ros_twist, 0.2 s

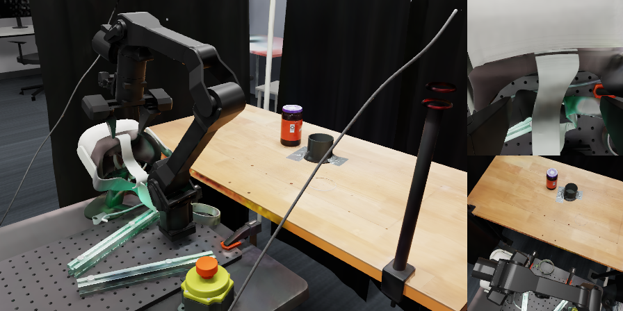R -28 152 216, -5 27 -96, 100 -4 -6, 61. Camera -386 -706 547, 56 72 -40, 79 -61 0

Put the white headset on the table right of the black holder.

twist: {linear: {x: -0.001, y: 0.006, z: -0.063}, angular: {x: -0.22, y: -0.06, z: 0.02}}
gripper: {position: 0.061}
